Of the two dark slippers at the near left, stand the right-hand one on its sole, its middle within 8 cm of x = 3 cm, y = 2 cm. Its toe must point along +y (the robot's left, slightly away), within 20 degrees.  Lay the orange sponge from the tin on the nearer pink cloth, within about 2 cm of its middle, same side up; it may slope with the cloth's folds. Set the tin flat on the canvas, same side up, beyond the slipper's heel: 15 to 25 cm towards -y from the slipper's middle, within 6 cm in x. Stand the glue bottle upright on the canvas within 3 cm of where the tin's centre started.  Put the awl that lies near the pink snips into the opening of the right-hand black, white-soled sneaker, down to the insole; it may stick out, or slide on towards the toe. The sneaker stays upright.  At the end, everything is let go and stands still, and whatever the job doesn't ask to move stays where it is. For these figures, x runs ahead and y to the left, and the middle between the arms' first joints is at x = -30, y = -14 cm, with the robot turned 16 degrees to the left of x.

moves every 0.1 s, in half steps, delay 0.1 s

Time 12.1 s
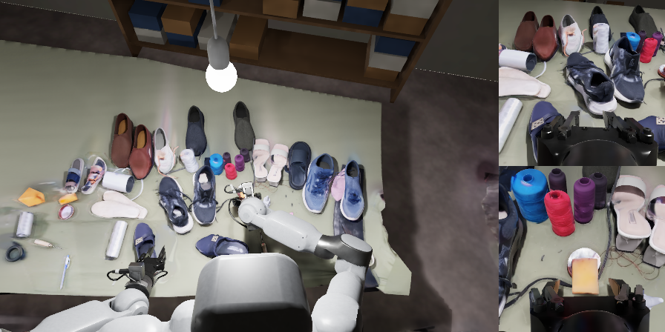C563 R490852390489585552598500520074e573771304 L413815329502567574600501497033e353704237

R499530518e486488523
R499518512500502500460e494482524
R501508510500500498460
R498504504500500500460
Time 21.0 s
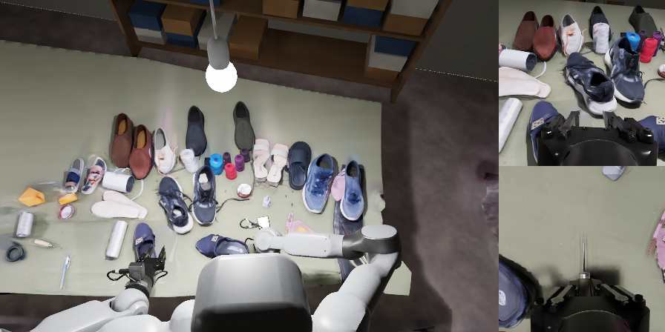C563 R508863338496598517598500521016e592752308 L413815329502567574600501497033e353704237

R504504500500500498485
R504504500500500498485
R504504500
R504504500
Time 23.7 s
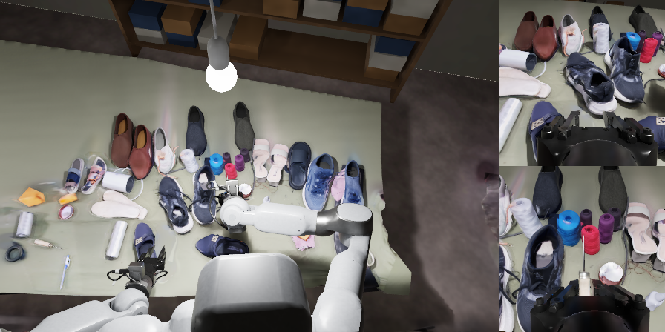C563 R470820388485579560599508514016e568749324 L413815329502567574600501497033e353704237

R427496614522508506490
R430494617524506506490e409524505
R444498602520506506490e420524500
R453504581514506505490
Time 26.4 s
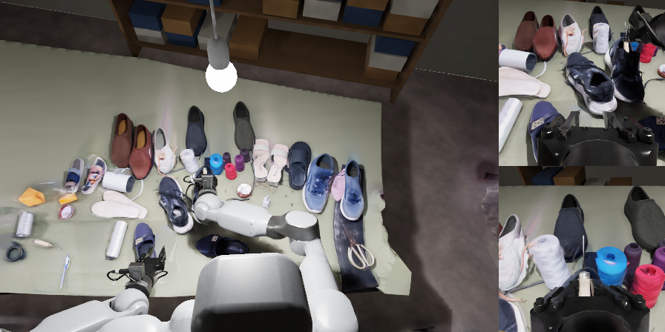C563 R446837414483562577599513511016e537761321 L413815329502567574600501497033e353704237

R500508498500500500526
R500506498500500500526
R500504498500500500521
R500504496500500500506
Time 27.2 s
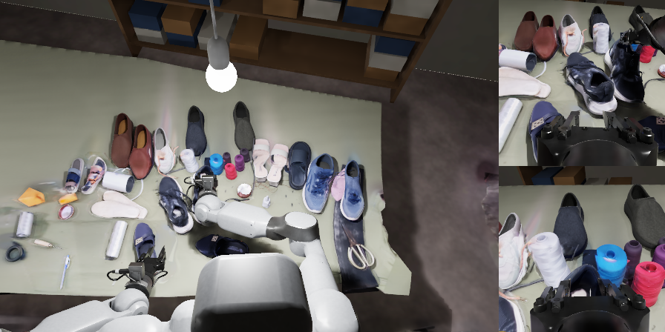C563 R446838414483561577598513511041e537762320 L413815329502567574600501497033e353704237

hold
R501486490
R504470480
R504444470498500500500
R503426462
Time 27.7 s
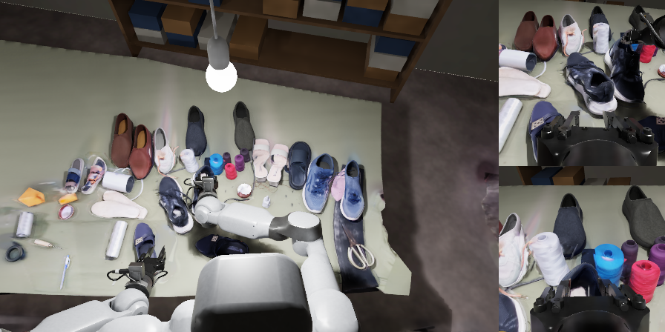C563 R449833410485562577599512510041e541761321 L413815329502567574600501497033e353704237

R508410452494496498510
R517406441489494493510
R552434450490496495516e569496495
R580474452490496495511e588512477
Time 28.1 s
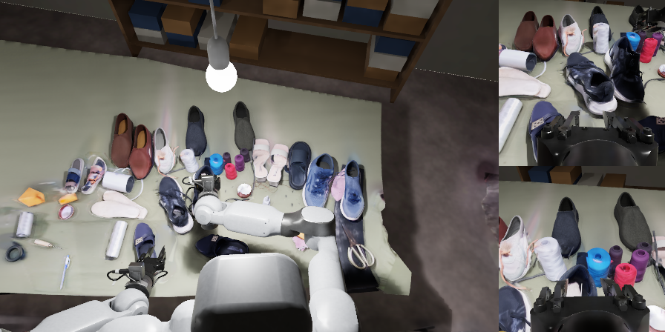C563 R454817399485567573599509512053e553758322 L413815329502567574600501497033e353704237

R608520459487498493516
R597524466486496495511
R601536472487496493515
R598544474489498491510
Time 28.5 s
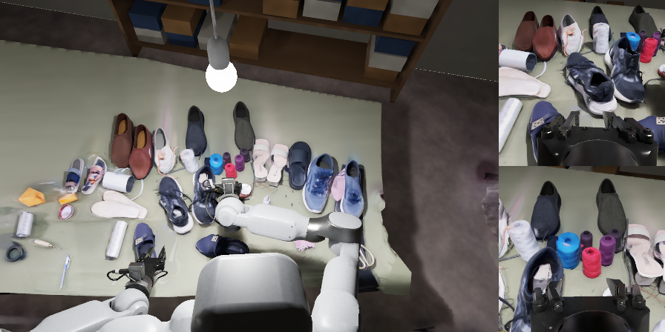C563 R477823392488575565599504513071e570759317 L413815329502567574600501497033e353704237

R578550482491498493512e553512464
R557554487490498495508e535518467
R534550499492500495508
R517544509494500496505
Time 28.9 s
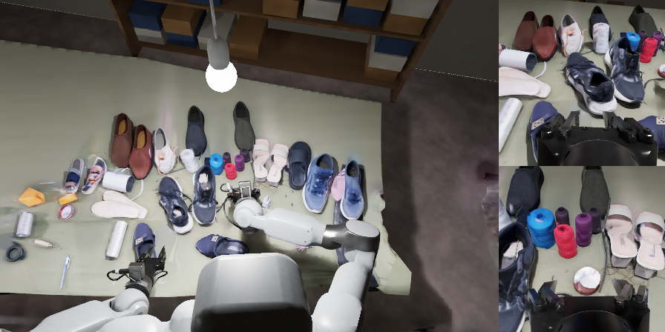C563 R489834389491579560599501514084e578760312 L413815329502567574600501497033e353704237

R505532508
R504522506
R502510504
R500502504
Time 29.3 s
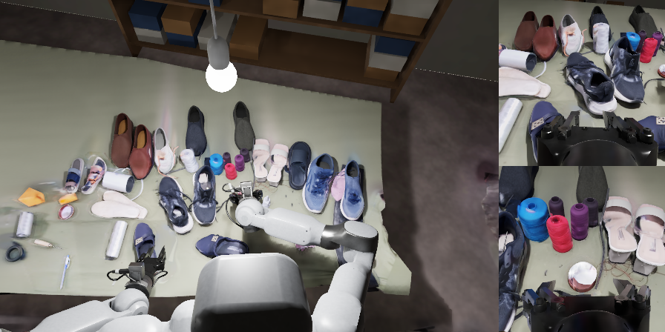C563 R489839390491580559599500514087e577761312 L413815329502567574600501497033e353704237

hold
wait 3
R499514508
R499528512
R499552516
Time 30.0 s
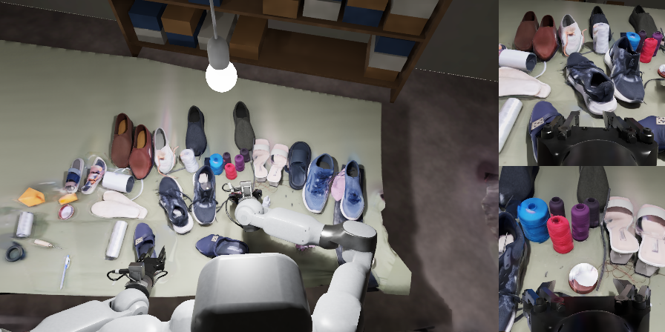C563 R489841392491580559599501514087e576762312 L413815329502567574600501497033e353704237

R498566522
R500572526
R504570530
R506556529e464522495
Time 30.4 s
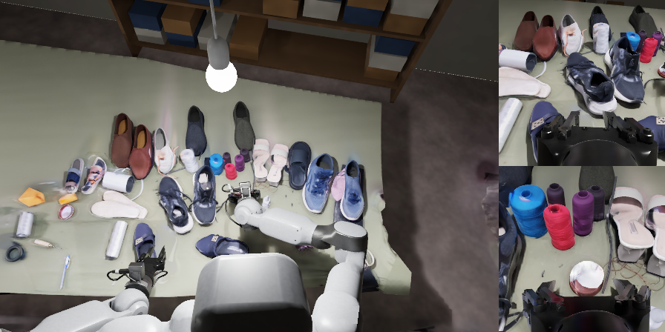C563 R487854397490580559599501515087e570765312 L413815329502567574600501497033e353704237

R506546527e470520494
R505534518
R505522514
R505514510498500498460
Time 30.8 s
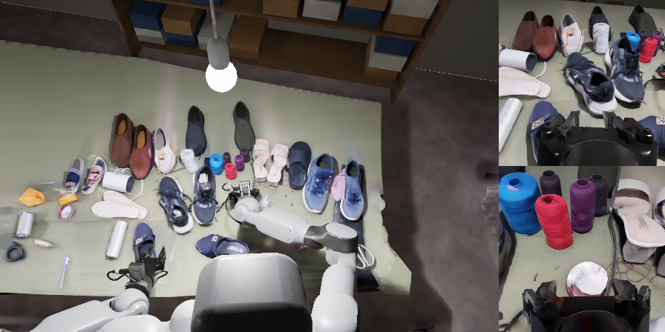C563 R487861401491580559599501514087e565767312 L413815329502567574600501497033e353704237

R502510506498500498460
R500502504500500500460
R500500500500500500460
R502500500500500500460
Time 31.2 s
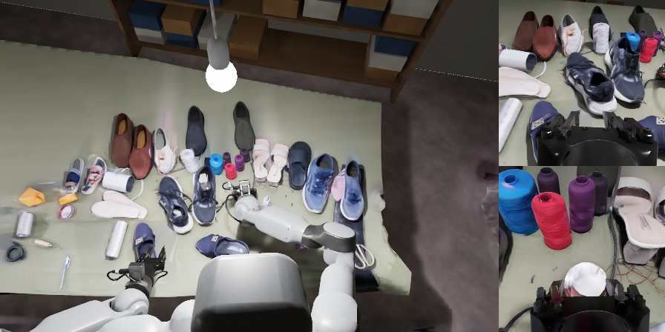C563 R487862402491581559599500514060e564767312 L413815329502567574600501497033e353704237

R502500500500500500460
hold
R505484490
R507466483
R502438470
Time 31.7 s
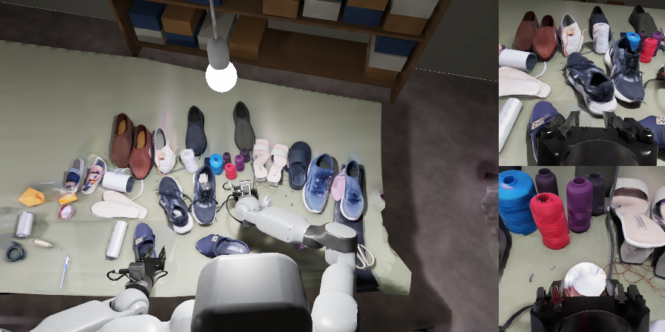C563 R489859400493581559599499514060e567766312 L413815329502567574600501497033e353704237

R499418462
R505412440
R511418419e563500463
R517448393500494502490e567512445
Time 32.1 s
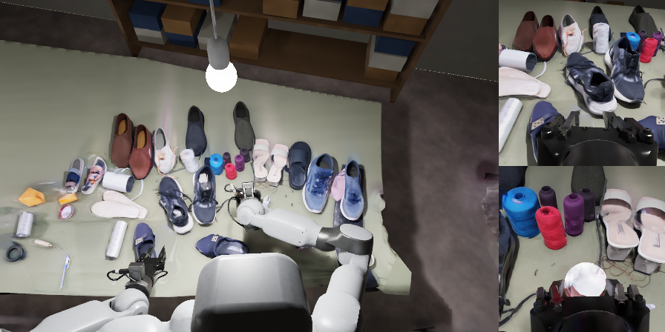C563 R493844389493581559599499513060e578764308 L413815329502567574600501497033e353704237

R522472379500494502490
R530488372
R528492374
R530500374498496502490e556508424
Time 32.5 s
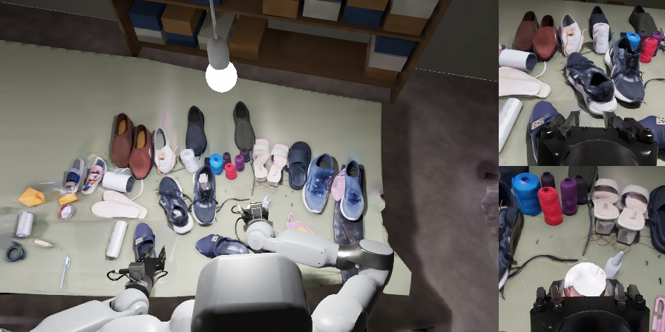C563 R499840368492580559599499515060e590766297 L413815329502567574600501497033e353704237

R532504374e555508418
R532514376
R532520376500496502490
R529528394
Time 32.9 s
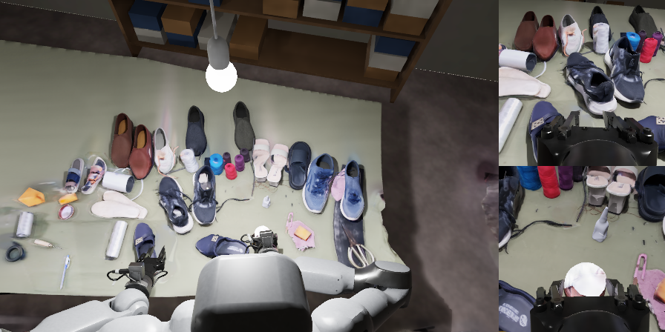C563 R508843341491580559599499516060e601766281 L413815329502567574600501497033e353704237

R521534411e527500440
R515528439e516504449
R514526449
R508516471
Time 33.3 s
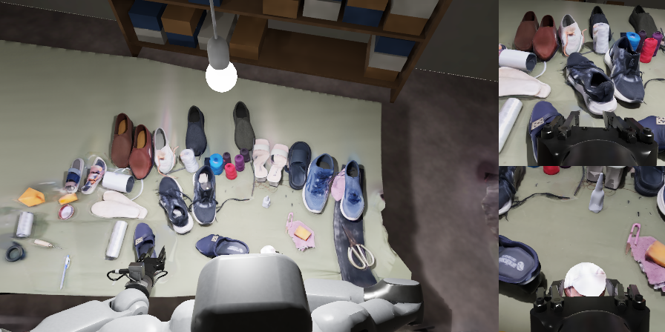C563 R512848328490580559598499517060e605765272 L413815329502567574600501497033e353704237

R504514476
R503506492
R502504496
hold
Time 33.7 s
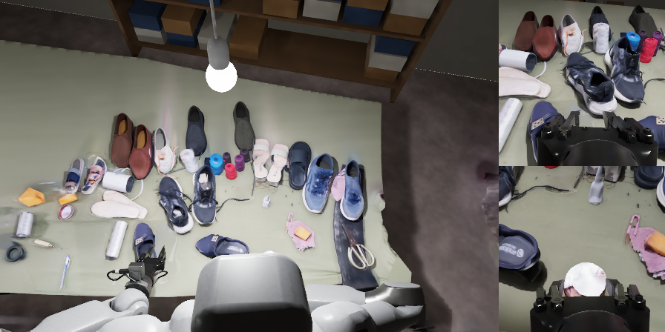C563 R513850324490581558598500517060e606765270 L413815329502567574600501497033e353704237

hold
R502514500
R502528500
R500538500
R500540500
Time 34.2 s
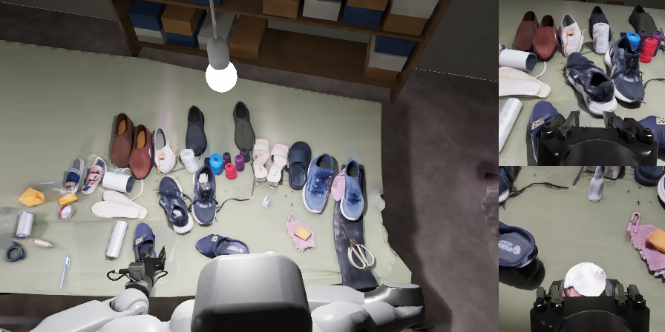C563 R513855324490580559598500517060e605766270 L413815329502567574600501497033e353704237

R500532500
R500524498
R498514500
R500510500
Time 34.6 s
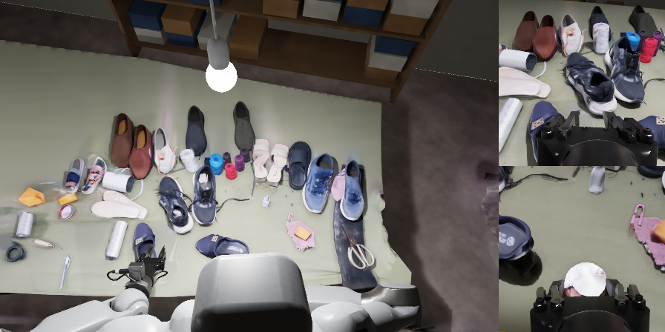C563 R513860324490581558598499517060e604768270 L413815329502567574600501497033e353704237

R498504500500500502524e501502490
R498502500500500502524e501502490
R500500500498500500521
R502500500500498498506
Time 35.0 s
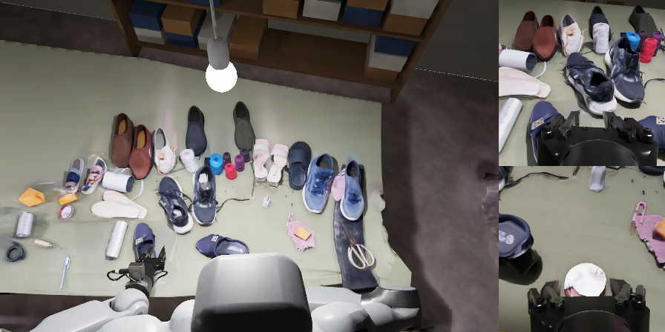C563 R513861324490581558598500517082e604768269 L413815329502567574600501497033e353704237

hold
hold
hold
hold
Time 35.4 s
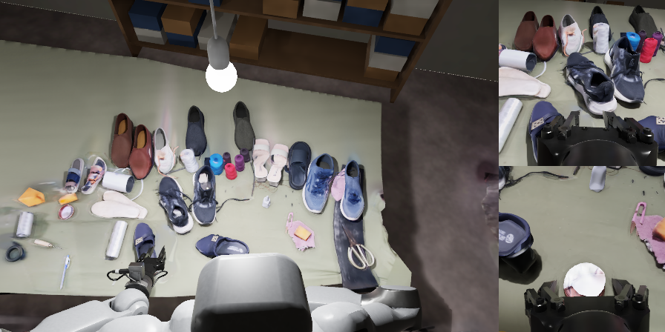C563 R513860324490581558598500518083e605767269 L413815329502567574600501497033e353704237

R500480500
R502458498
R500430506502502502500
R499412514506504502500
R495422564510506503490e502498498
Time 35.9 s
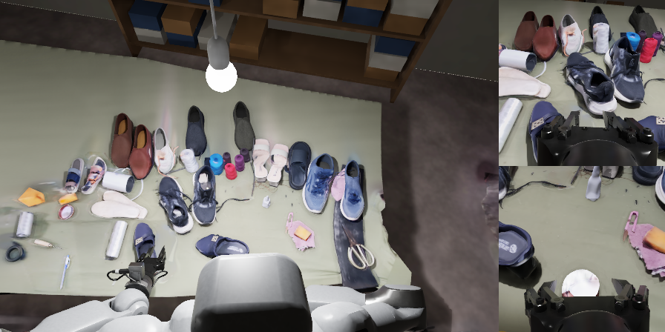C563 R514848325491580560599499516083e606766269 L413815329502567574600501497033e353704237

R491442608510506505490e487510507
R495458632512508503487
R499468636514508501492
R498476618512508501492
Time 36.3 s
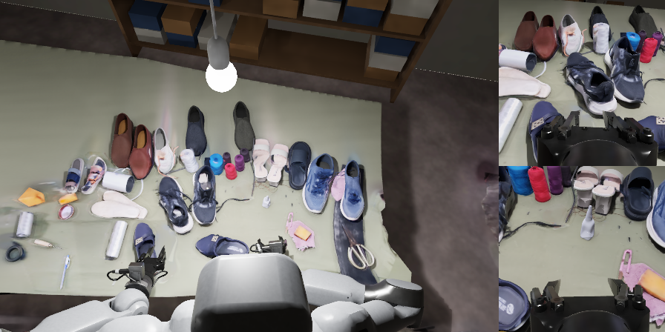C563 R513839349492575566599500512068e604767273 L413815329502567574600501497033e353704237

R502482598508506501495e474518518
R500488572506504500495e479518508
R503492556504504500500
R499496538502502500500
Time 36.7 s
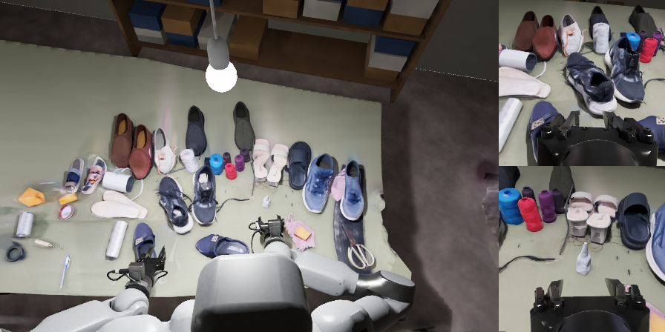C563 R513836365494572570600500508062e600770277 L413815329502567574600501497033e353704237

R502494530
R499500512
R500500504
hold
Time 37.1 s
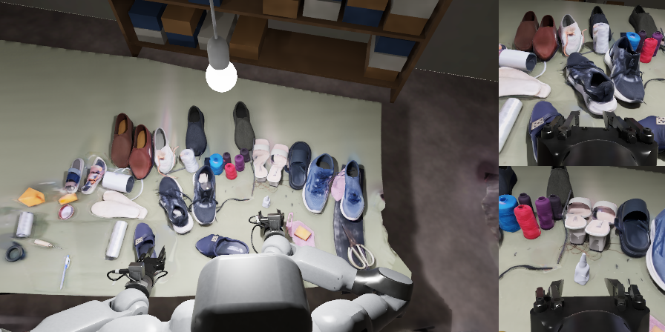C563 R514835369495571570600499507062e598770279 L413815329502567574600501497033e353704237

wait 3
R497514510
R498526520
R501544534
R502556544
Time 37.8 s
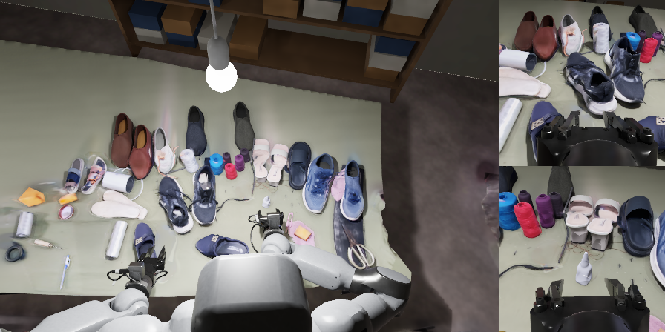C563 R512840372494571570600500508062e596771280 L413815329502567574600501497033e353704237

R504562548
R506562553e465524509
R504550546e467522505
R507544535
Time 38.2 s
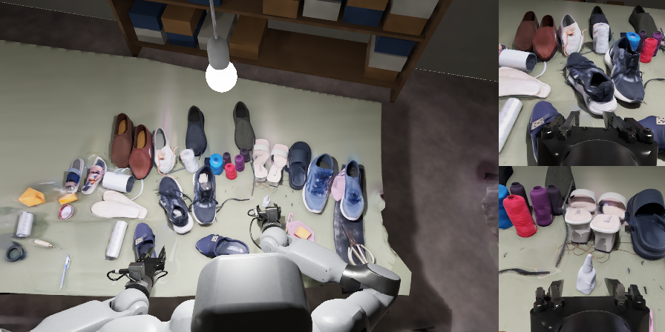C563 R512851382494571570600500508062e591775282 L413815329502567574600501497033e353704237

R506530525
R504518520
R501510514502502500460
R499506510502502500460
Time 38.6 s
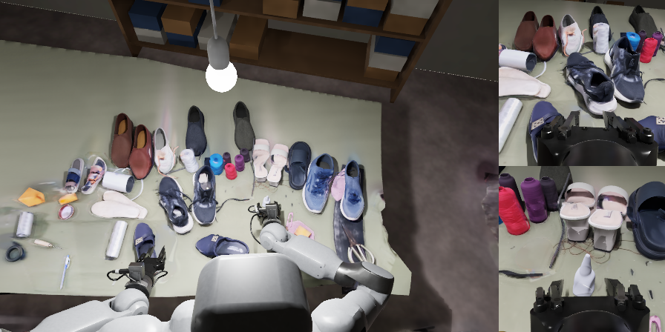C563 R512856386495571570600500507050e587776284 L413815329502567574600501497033e353704237

R500502506502500500460
R502500504500500500469
R502500502500500500470
R502500502500500500471
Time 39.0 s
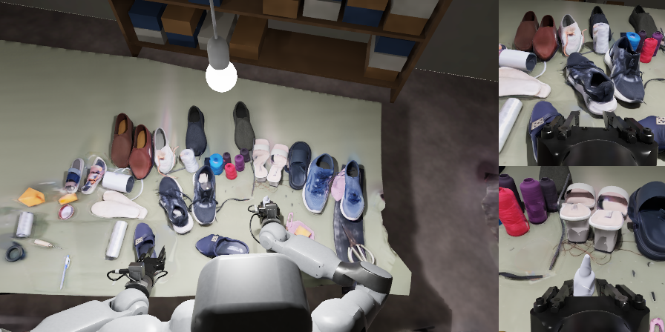C563 R512857386495571571600500507031e587776284 L413815329502567574600501497033e353704237

R502500500500500500471
R500484502
R496468504
R477448514502498500490
R462440521502496500490
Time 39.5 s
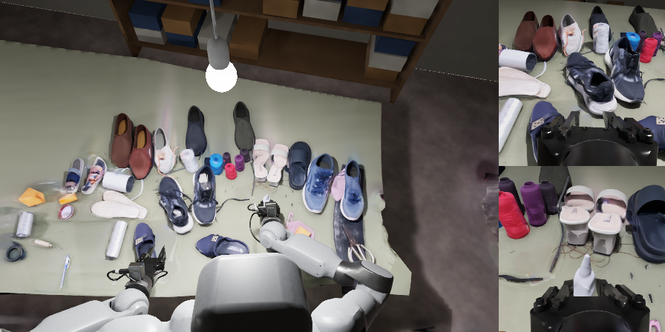C563 R511852387495571570600499507031e585776286 L413815329502567574600501497033e353704237

R433460537502494502490
R412484551502492502490
R420502548500494500490e427520534
R440506541500496498490e436516527
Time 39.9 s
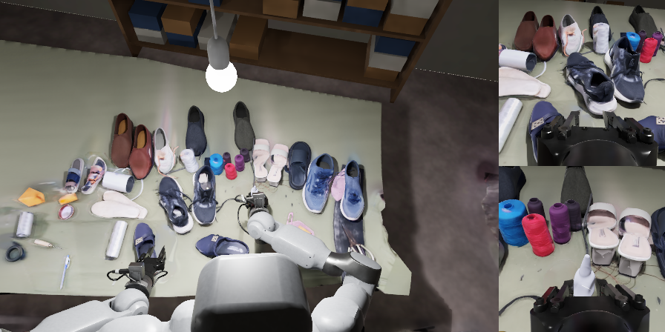C563 R495847395491570571599500513031e577778292 L413815329502567574600501497033e353704237

R457508531
R468506527
R478506518500498500490
R485502511
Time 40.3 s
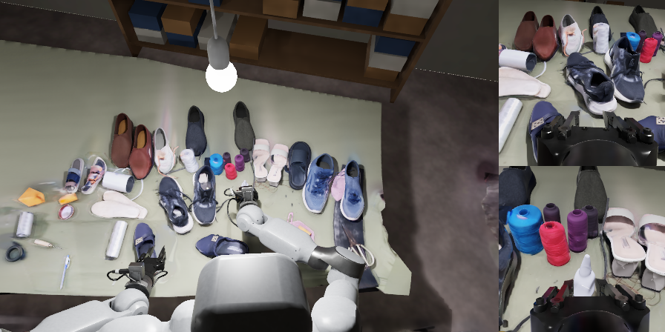C563 R487848401490570570599500514031e568779296 L413815329502567574600501497033e353704237

R496500506
R494498502
hold
hold
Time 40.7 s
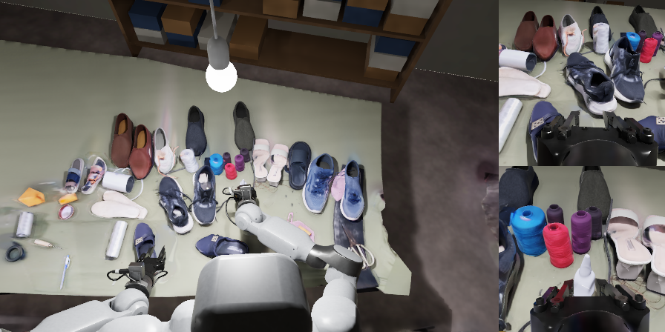C563 R487848401490570570599500514031e567779297 L413815329502567574600501497033e353704237

hold
R500518500
R500534500
R502538498
R502532498
R502520498
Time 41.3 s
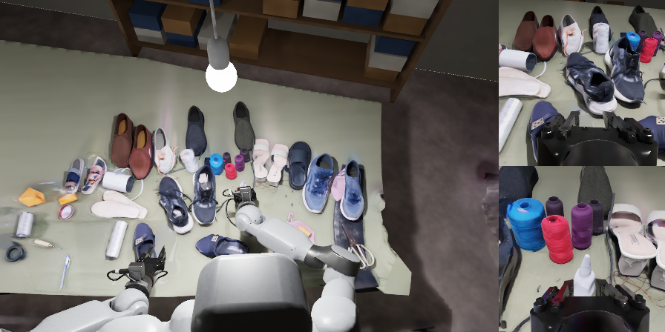C563 R487854402490570570599500514031e566780297 L413815329502567574600501497033e353704237

R500512498
R500506498500500500526
R498504498500500500526
R498504498500500500522
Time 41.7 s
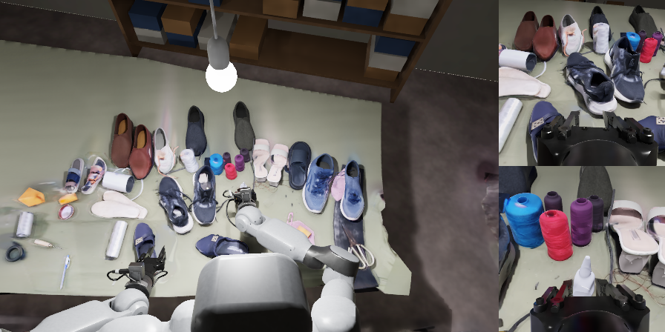C563 R487855402490570570599500514049e565780297 L413815329502567574600501497033e353704237

R498502498500500500507
hold
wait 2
R503490488
R504476476
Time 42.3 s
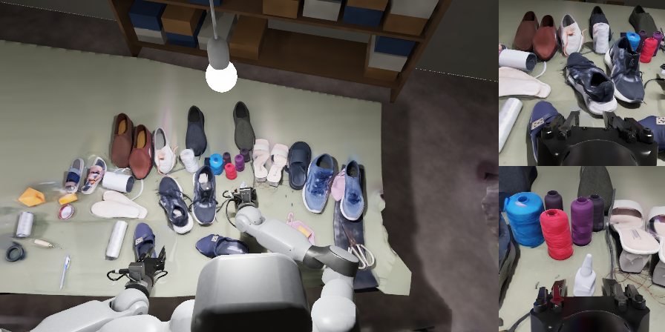C563 R487855401491570571599499514056e566780296 L413815329502567574600501497033e353704237

R503458460
R502442448498498502500
R505426438496494502500
R509414433498494502500
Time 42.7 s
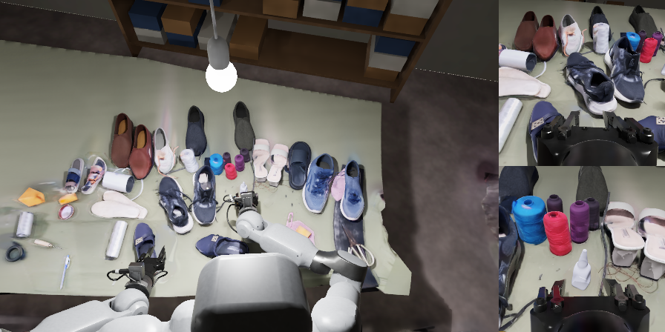C563 R490845391491572569599499515056e573779292 L413815329502567574600501497033e353704237

R518414429498494502500
R522420424496492502500
R527430438498494502500
R522442446498494502500e558464497
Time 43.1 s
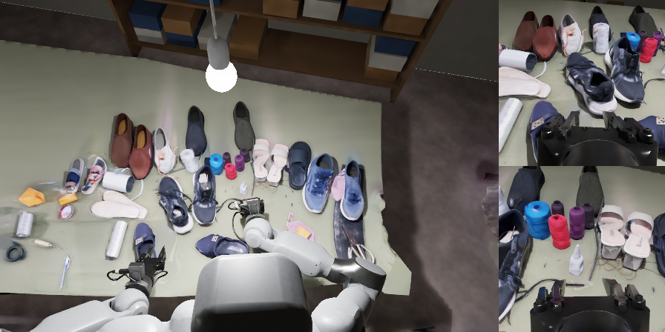C563 R495831378489573567598499518056e583777287 L413815329502567574600501497033e353704237

R519458457e550462508
R516462473
R508476479500496500500
R505486484
